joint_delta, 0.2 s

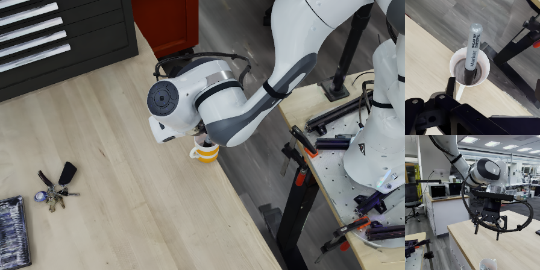R joints -8 8 -2 -129 -24 114 -42, 420 -159 184, -39 -32 -86, -70 71 5, 88. Camera 669 538 1207, -18 -55 -82, -95 32 0

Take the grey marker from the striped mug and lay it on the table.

R491471491467509533517500
